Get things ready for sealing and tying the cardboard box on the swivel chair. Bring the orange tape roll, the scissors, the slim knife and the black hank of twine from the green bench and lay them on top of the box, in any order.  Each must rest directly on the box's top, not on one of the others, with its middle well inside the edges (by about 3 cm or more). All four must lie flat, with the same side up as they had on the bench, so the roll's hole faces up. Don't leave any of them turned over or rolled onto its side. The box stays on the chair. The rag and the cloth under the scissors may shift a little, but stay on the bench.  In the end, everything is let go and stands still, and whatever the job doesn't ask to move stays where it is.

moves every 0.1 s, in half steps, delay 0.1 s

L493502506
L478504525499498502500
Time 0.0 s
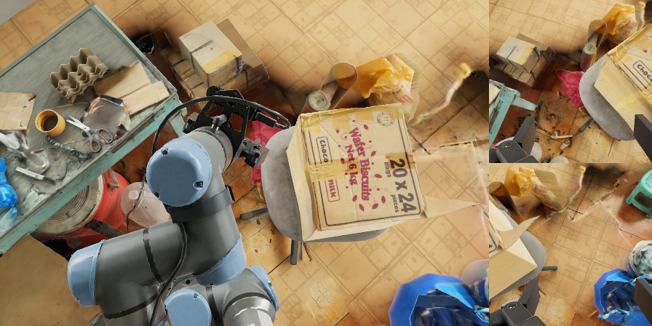C577 R646686228520588543590501457087 L495683305521587544589502455088

L452512554495496503500
L424520582491492506500
L395532604489490507500
L369544622489488507500
L341562633487486507500
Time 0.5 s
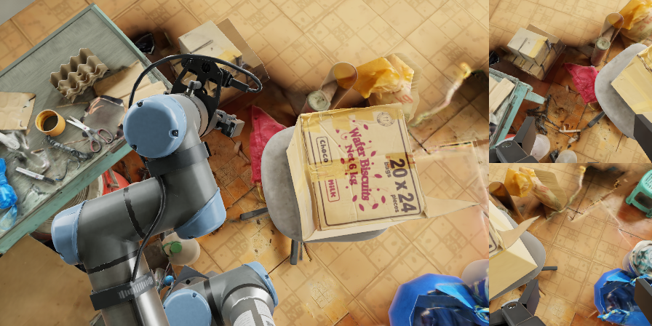C577 R646686228520588543590501457087 L477689323514591539592503460088

L316582635484486508500
L295604633482486509500
L276628623480486509500
L262650608481484507500
L254672586479484508500
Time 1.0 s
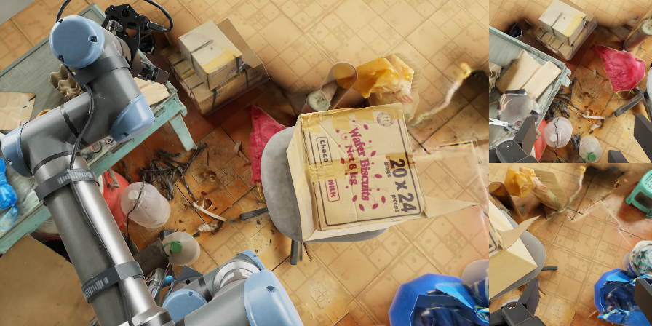C577 R646686228520588543590501457087 L430714352504596527595504470088

L341614548486490504500
L345624533486492504500
L330648520486492502500
L347634516486492502500
L359636500486492502500
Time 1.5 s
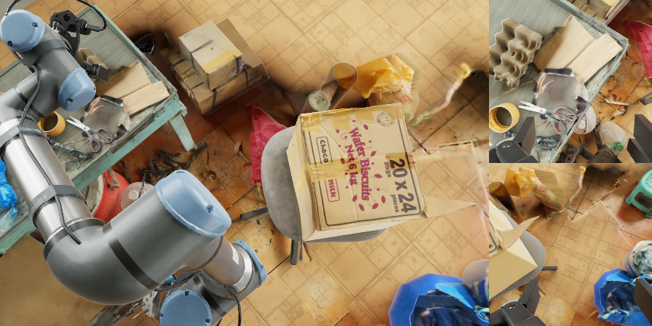C577 R646686228520588543590501457087 L389748360500599515597503478088

L354650489486492502500
L313706475484490500500
L341692463485490498500
L371670458485492500500
L399642456487494499500
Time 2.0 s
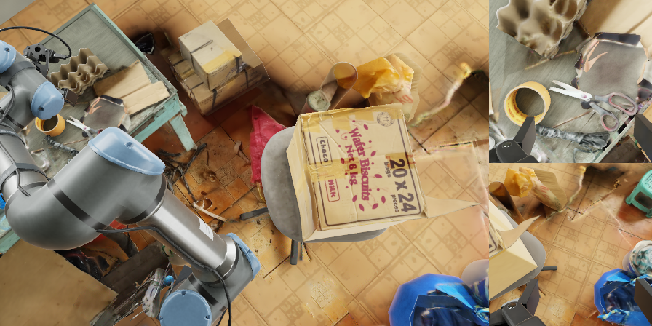C577 R646686228520588543590501457087 L357785355500600504599501484088

L428606463492496500500
L457566476
L481530491
L493508498
hold
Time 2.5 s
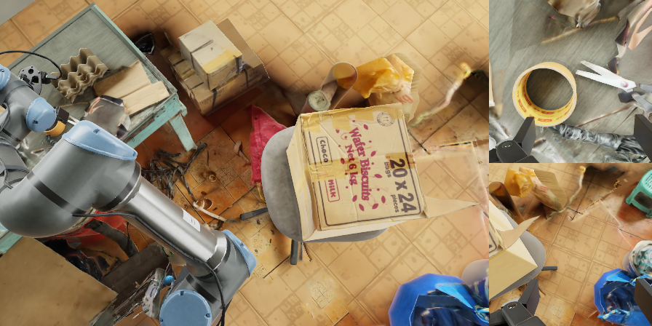C577 R646686228520588543590501457087 L348799350500600500599500486088

hold
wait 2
L499512502500500500460
L497524505500500500460
L496532507500500500460
L494532510500500500472
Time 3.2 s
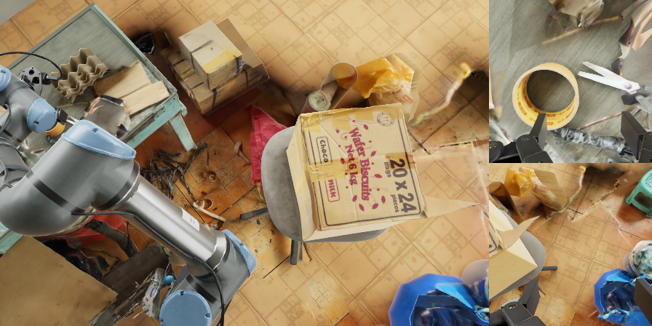C577 R646686228520588543590501457087 L347803350500600500599500486053

L496532509500500500488
L496526507500500500495
L499526504
L501526502
L502532501
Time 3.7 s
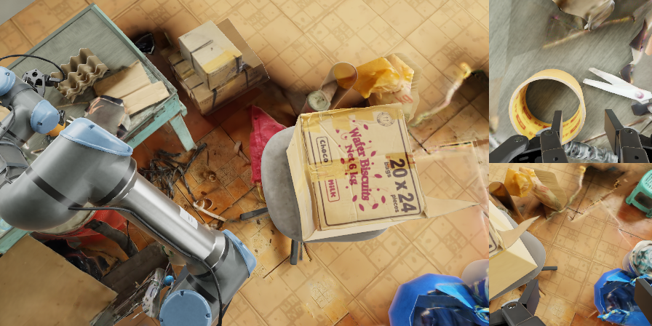C577 R646686228520588543590501457087 L346809352500600500599500486041

L502534499
L502536499
L502528499
L502522499
L502512499500500500460
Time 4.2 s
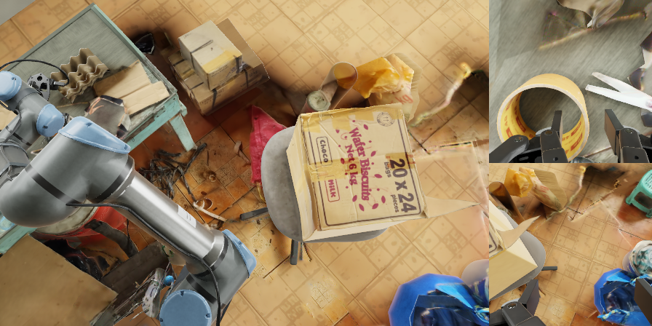C577 R646686228520588543590501457087 L346815352500600500599500486041

L502508499500500500460
L502502499500500500462
L502502499499500498478
L504502499499500498494
L502502499499500498495
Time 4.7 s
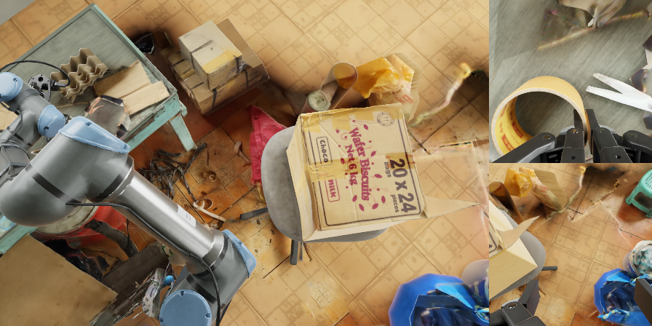C577 R646686228520588543590501457087 L346816352500600500599500486006

L502490499500500500495
L502476499
L502466499
L499460502
L499462502
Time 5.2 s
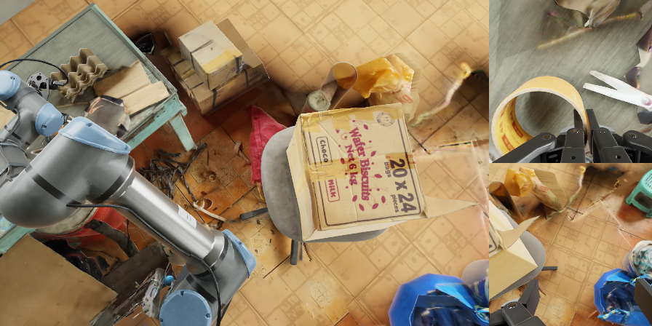C577 R646686228520588543590501457087 L346812351501600500599499486006

L499462502
L499460502
L499460502
L497472503
L497486503
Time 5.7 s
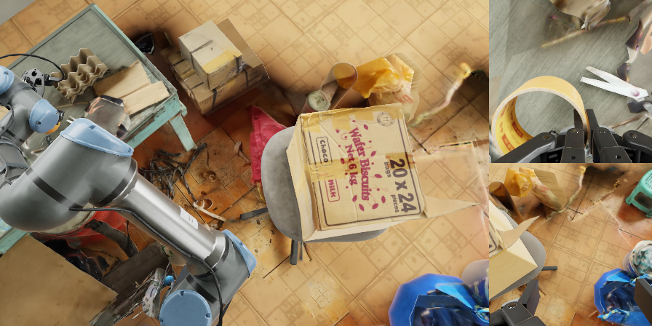C577 R646686228520588543590501457087 L346805351501600500599499486006

L499494502
L499496502
L499496502
L499494502
L499496502
L498496501
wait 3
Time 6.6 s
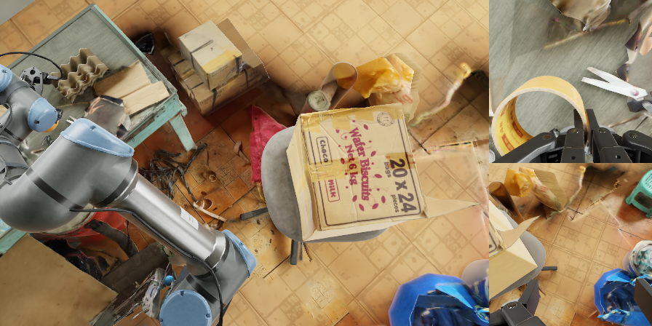C577 R646686228520588543590501457087 L346804352500600500599500486006

L510496508
L534486528500506500495
L575470559500514500495
L619452589500524500495
L662436612500530500495
L704422624500538500495
L746412625500542500495
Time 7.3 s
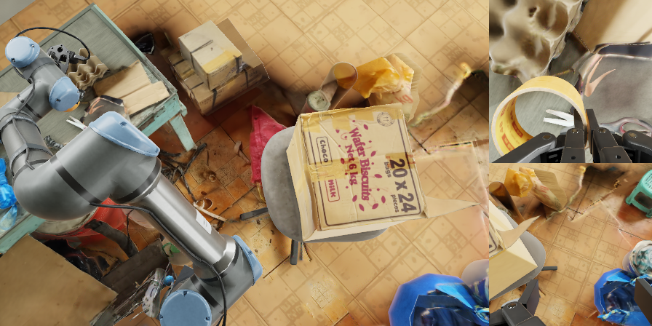C577 R646686228520588543590501457087 L375794371500600500595500468006

L783400618500548500495
L691434572500530500495
L711428556500534500495
L758416544500540500495
L731424538500536500495
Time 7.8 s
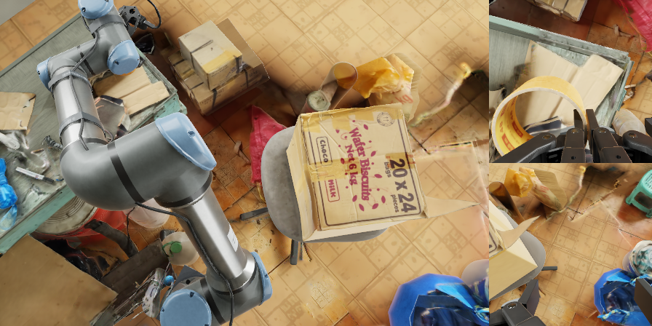C577 R646686228520588543590501457087 L430775390500600499580499440006

L737422514501536502495
L774412488500542500495
L747422488500538500495
L738420462500538500495
L763414431500542500495
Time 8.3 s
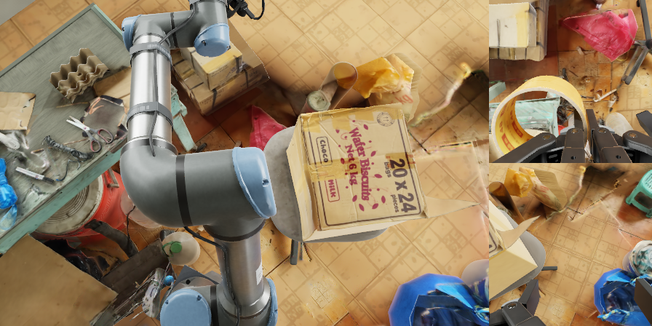C577 R646686228520588543590501457087 L480758389500600499561499421006

L735424436500538500495
L716426416502536499495
L724422385500540500495
L702430395500536500495
L675434386500534500495
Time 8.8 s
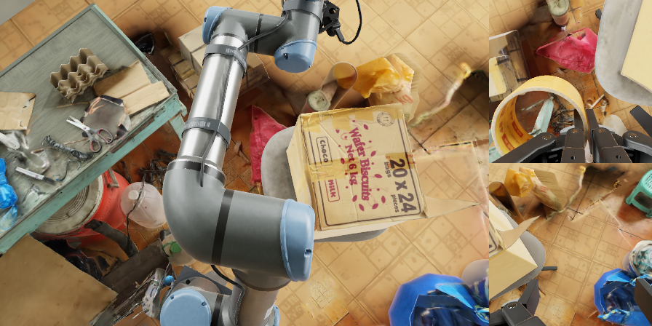C577 R646686228520588543590501457087 L539738366500600500531500405006

L673430363500536500495
L652440377500532500495
L624444380500528500495
L616448374500528500495
L642434332500536500495
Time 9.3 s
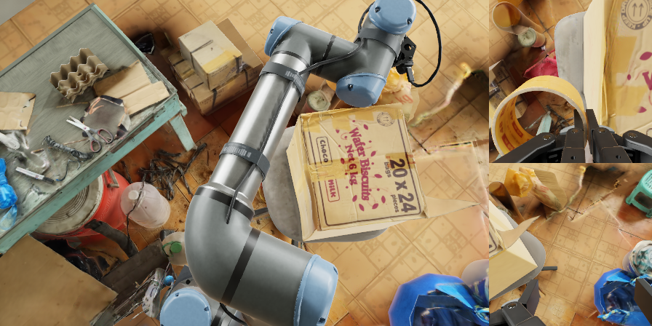C577 R646686228520588543590501457087 L570725339500600500507500400006

L604446361500528500495
L571460394500520500495
L541474435500512500495
L518488473
L505496495
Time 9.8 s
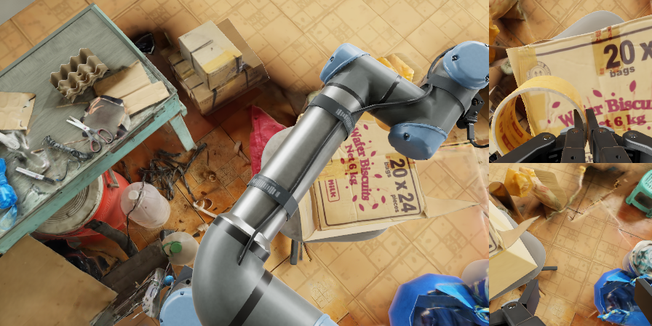C577 R646686228520588543590501457087 L586717317500600500492500400006

L502500499
hold
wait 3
L501544504
L502624508
L498656507
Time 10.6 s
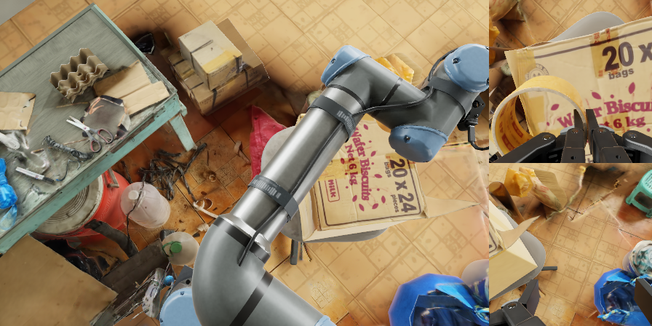C577 R646686228520588543590501457087 L586721318500600500492500400006

L497604503
L498532501
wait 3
L500502500
L500504500
L500504500
L500506500
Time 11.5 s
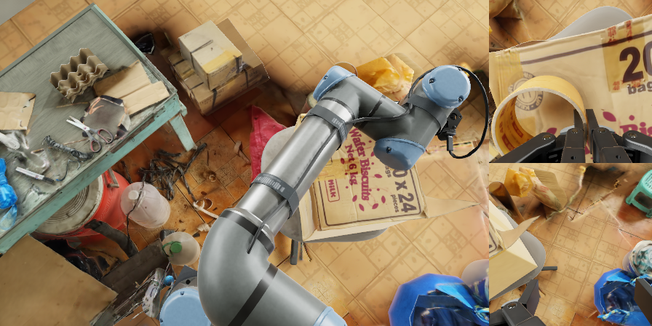C577 R646686228520588543590501457087 L586738318500600500492500400006

L500506500
L498508501
L498508501
L499506498500500500540
L500504500500500500540
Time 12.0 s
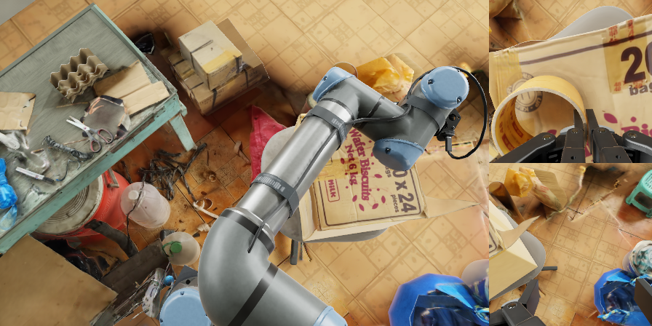C577 R646686228520588543590501457087 L586739318500600500492500400006

L500502500500500500540
L500502500500500500530
L500500500500498500518
hold
hold
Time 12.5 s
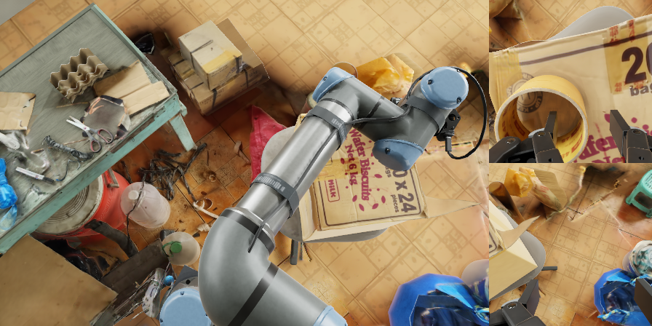C577 R646686228520588543590501457087 L586739318500600500493500400051

hold
hold
L501472502
L503412503
L501352502
L499356498
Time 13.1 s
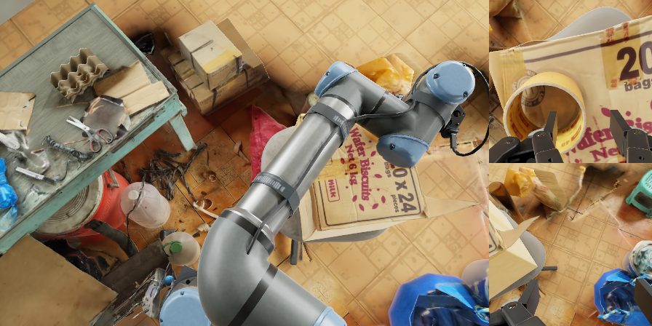C577 R646686228520588543590501457087 L586731318499600499493499400051

L497420497
L500476500
hold
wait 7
L492504510500498500500
L475516538500486500500
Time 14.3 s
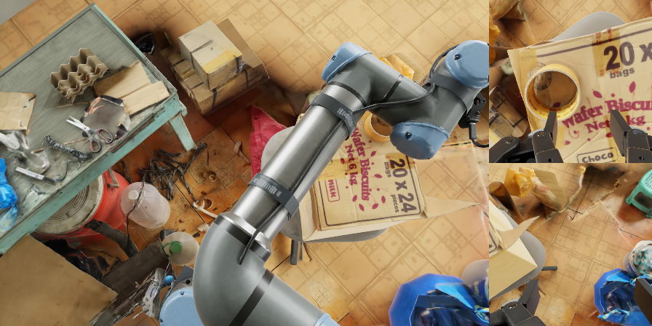C577 R646686228520588543590501457087 L586717318500600500493500400051

L442536579500470500500
L405560618500454500500
L366580651498440501500
L328594670498426501500
L287608680498414501500
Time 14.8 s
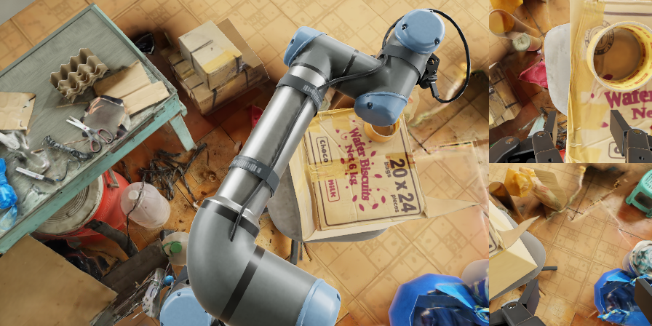C577 R646686228520588543590501457087 L563728346500600500530500405051

L352576614500442500500
L324582609498438501500
L277598611498426501500
L296586597498434501500
L282590574500430500500
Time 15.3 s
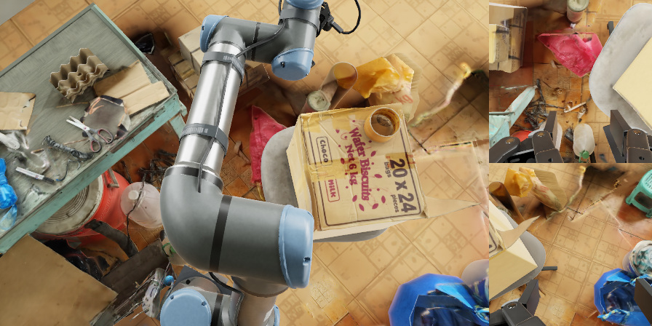C577 R646686228520588543590501457087 L516749374500600500578500437051

L239602561500418500500
L265592552498428501500
L265592525498430499500
L234602502498420499500
L259592497499428498500
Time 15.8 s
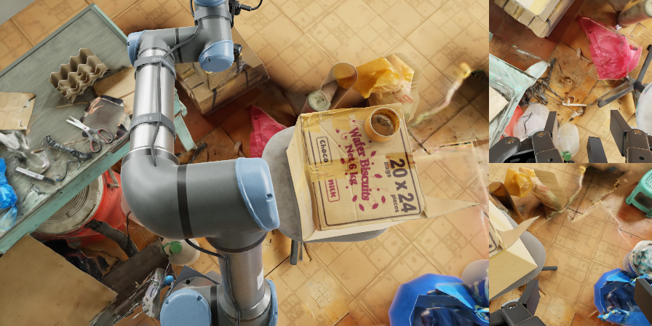C577 R646686228520588543590501457087 L462768384500600500599500489051

L273588471498430501500
L260594445500426500500
L284582450498434501500
L310578430499438498500
L308578414499434498500
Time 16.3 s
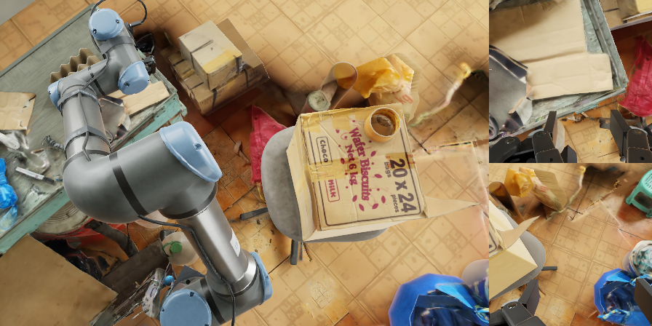C577 R646686228520588543590501457087 L416785376500600500593500537051

L330570421499442498500
L361562421498452501500
L372560414498452501500
L342570389498442501500
L390554413499456498500
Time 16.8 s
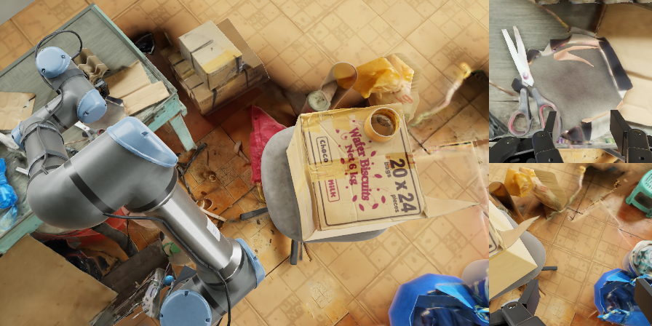C577 R646686228520588543590501457087 L376800355499600500565500576051

L438534444499474498500
L476518473499488498500
L497508490
L503508497
L503508497
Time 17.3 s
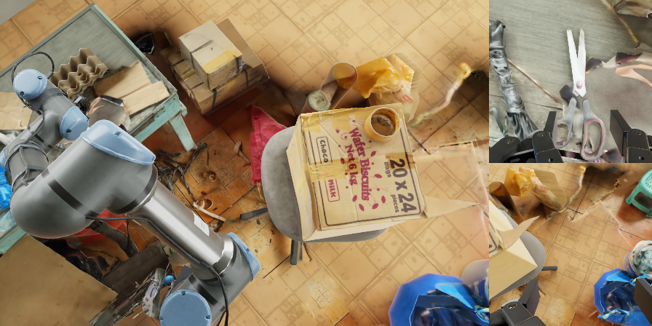C577 R646686228520588543590501457087 L368804348500600500555500583051

L501504498
hold
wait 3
L500512500
L499524502
L499534502
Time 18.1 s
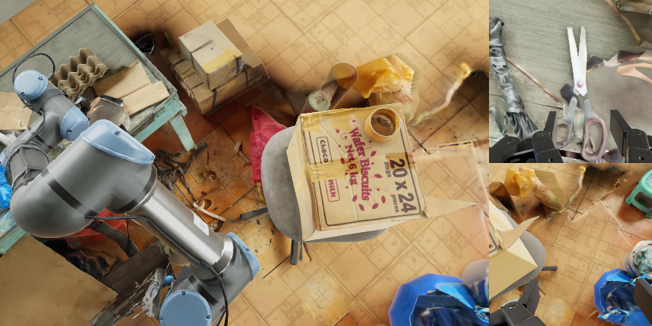C577 R646686228520588543590501457087 L368806347500600500555500583051

L497534503
L497524503500498500500
L497524503
L495524503
L495532503
